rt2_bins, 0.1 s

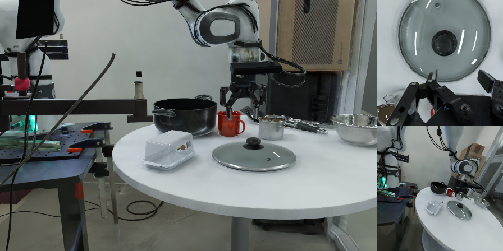R 632 -115 112, 2 -1 -100, -100 -1 -2, 70. Camera 341 -1095 346, 12 96 -25, 99 -13 0

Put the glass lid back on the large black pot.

0 130 124 127 129 128 128 39
